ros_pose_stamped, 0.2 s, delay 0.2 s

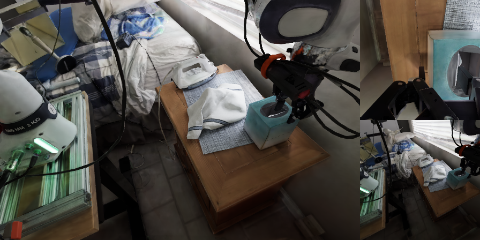R 664 -269 129, -2 1 -100, 10 99 0, 49. Camera 297 -491 531, 17 64 -75, 92 -38 -12
pose: {position: {x: 0.6636, y: -0.2691, z: 0.1289}, orientation: {x: -0.051, y: -0.999, z: -0.003, w: 0.011}}
gripper: {position: 0.0489}

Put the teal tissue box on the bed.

pose: {position: {x: 0.6731, y: -0.2692, z: 0.1300}, orientation: {x: -0.047, y: -0.999, z: -0.008, w: 0.001}}
gripper: {position: 0.0492}
